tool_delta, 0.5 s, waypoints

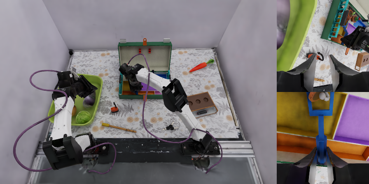R -38 924 566, -1 95 32, 98 -6 21, 16. L -271 779 491, 24 68 69, 75 -58 31, 27. Camera 972, -2 86 52, 100 3 0

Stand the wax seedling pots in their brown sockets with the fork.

R503495474505503501484 L500500500500500500499
